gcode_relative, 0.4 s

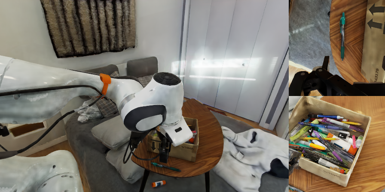R 328 -166 124, 22 7 -97, 93 28 23, 83. Camera -57 -338 581, 72 52 -45, 57 -82 -2

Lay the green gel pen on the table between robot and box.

G91 G1 X0.1 Y0.0 Z-0.2 A0.0 B0.0 C0.0 S82.2
